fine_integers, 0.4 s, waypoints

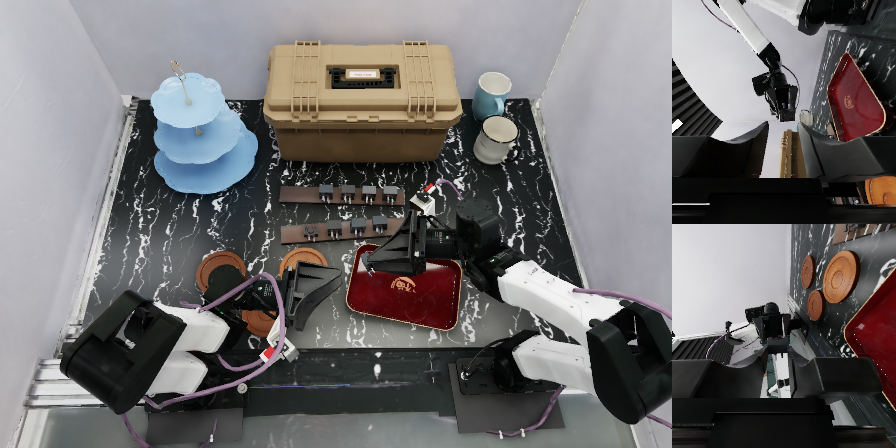R 188 -45 183, 20 96 -21, -1 -21 -98, 30. L 147 37 182, -15 -99 7, 1 -7 -100, 48. Camera -164 50 946, 49 -3 -87, -5 -100 0
18814,-4542,18290,-17807,1467,-1710,2988,14685,3656,18175,-1768,-20725,22245,4831

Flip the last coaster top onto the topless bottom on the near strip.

22588,-1269,15080,-21699,1273,-3575,1882,14595,3865,17720,-1624,-20615,21966,4898
